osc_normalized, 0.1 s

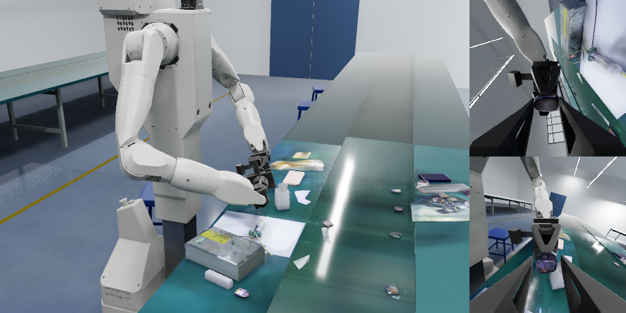R 403 -68 192, -26 97 1, 93 25 26, 47. L 397 -54 188, 26 -97 -1, 25 8 -97, 42. Base. Camera 863 -1684 875, -31 89 -34, 94 33 0

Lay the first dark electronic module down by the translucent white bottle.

[-0.009, -0.008, -0.002, -0.001, 0.001, 0.013, -0.07, 0.000, 0.000, 0.000, 0.000, 0.000, 0.000, 1.00, 0.000, 0.000, 0.000]
